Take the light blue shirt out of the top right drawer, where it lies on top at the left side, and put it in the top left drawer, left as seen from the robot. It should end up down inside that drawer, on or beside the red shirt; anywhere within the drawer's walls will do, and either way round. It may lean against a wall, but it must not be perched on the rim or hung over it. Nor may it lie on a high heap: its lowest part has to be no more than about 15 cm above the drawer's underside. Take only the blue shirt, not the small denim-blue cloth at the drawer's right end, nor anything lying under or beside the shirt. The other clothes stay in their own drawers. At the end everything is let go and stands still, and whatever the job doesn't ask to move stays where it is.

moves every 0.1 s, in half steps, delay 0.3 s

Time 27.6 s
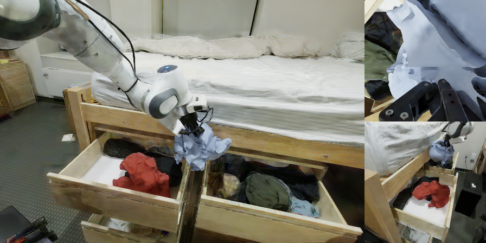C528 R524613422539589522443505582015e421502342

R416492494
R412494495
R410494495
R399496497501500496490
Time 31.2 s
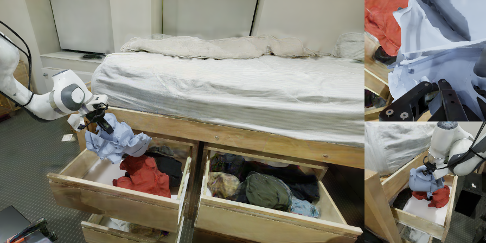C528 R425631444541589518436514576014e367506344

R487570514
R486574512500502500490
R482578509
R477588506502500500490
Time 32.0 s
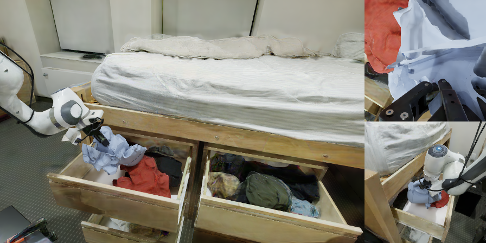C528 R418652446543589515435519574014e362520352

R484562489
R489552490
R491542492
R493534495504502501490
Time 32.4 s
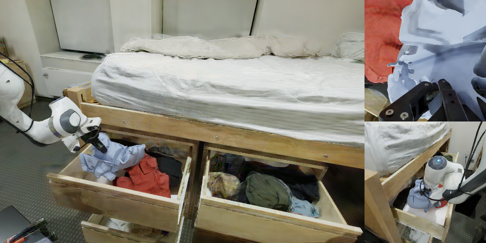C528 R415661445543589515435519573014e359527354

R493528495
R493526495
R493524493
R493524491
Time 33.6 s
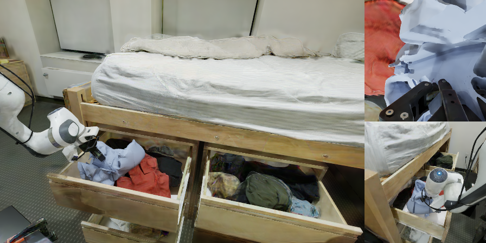C528 R412672443544589515435520573014e357534356

R501502492
R503500492
R503498492
R501498494
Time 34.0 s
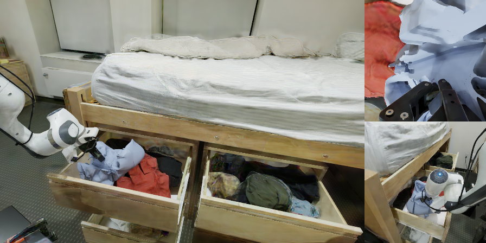C528 R411672443543589516435518574014e357535356

R501496496
R498496498
R498496498
R498496498
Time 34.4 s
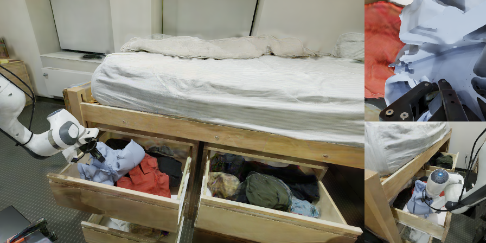C528 R412673443543589516436518574014e357535357

R498496498
R498496498
R498496498
R498496500
R498496500
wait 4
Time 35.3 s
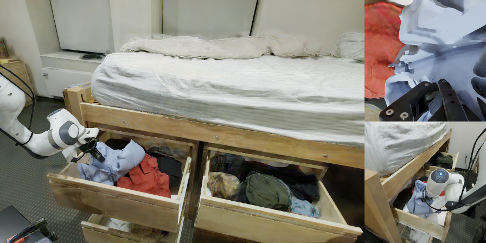C528 R412672442543589516436518575014e357534356

hold
hold
hold
hold
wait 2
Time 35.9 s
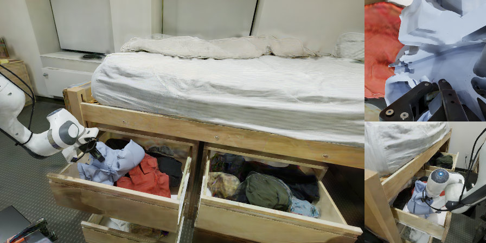C528 R412672442543589516436518574014e357534356

R500500500498500500540
R500500500498500500540
R500500500498500500540
R500500500498500500533
R502500500498500500524
R502502498498500500516
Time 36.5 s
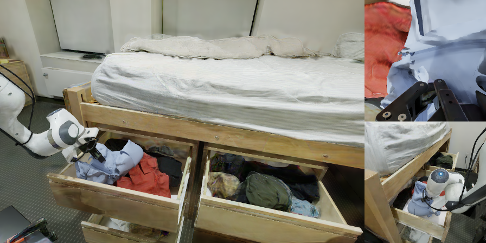C528 R412672442543589516435518574028e357534356

R502504498498500500507
hold
hold
hold
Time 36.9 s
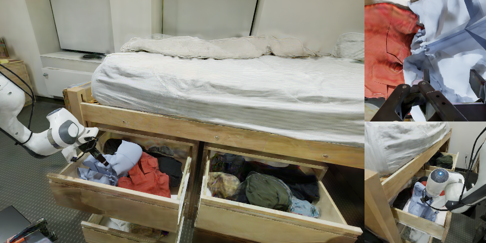C528 R412672442543589516436518574057e357533356

hold
hold
hold
hold
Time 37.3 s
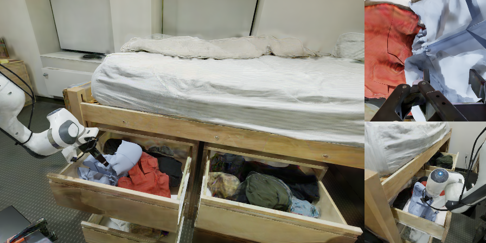C528 R412672442543589515436518574057e357533356

R494476501500500500531
R488452498502500500531
R477414494500500500528
R470380487500500500519
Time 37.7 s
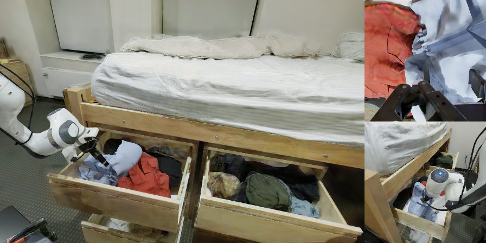C528 R412672442543589515435519574058e357533356

R464360474500500500510
R460354463
R459356455
R459360453
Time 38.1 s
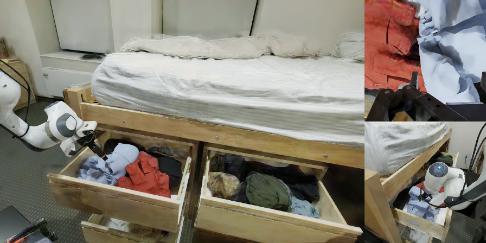C528 R410662445543589516435518574087e357527353

R461362455
R461364457
R470404462
R477446468
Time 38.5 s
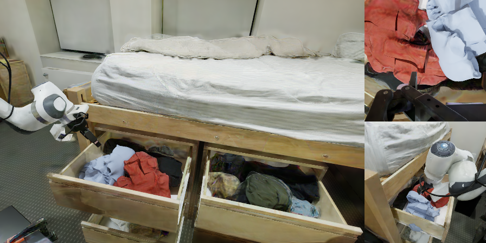C528 R404641443544588516435519574087e355514342

R488480474
R495496479
R496498485
R494496489
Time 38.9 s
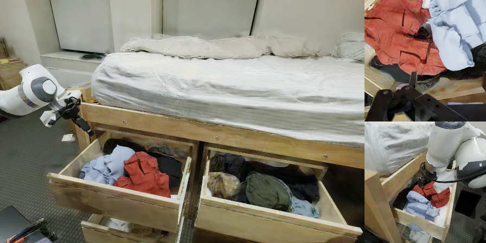C528 R400627440543589516434519573087e356504334

R493494493
R492494497
R496496499
hold
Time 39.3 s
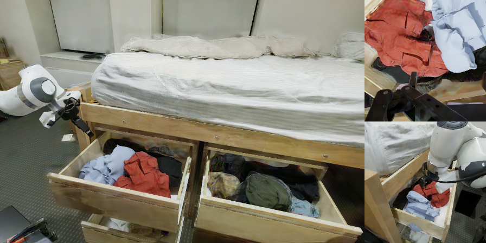C528 R401627438543589515435519573087e356503333

hold
hold
hold
hold
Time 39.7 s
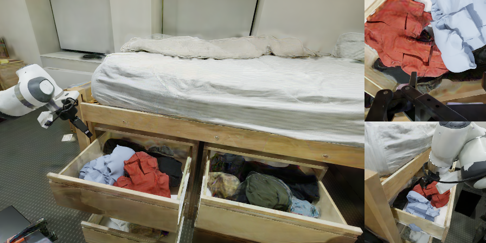C528 R400626438543589515435518574087e355503332

hold
hold
hold
hold
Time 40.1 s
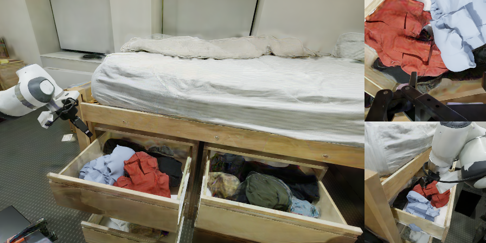C528 R400626438543589516435518574087e355503332

hold
hold
hold
hold
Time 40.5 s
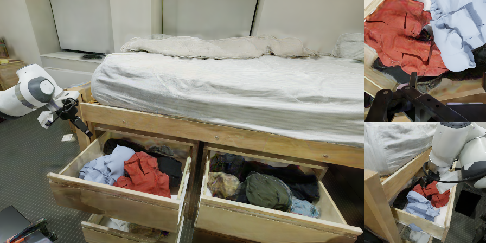C528 R400626438543589516435518574087e355503332

hold
hold
hold
hold
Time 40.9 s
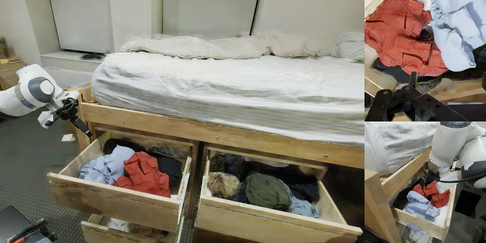C528 R400626438543589516435518574087e355503332

done
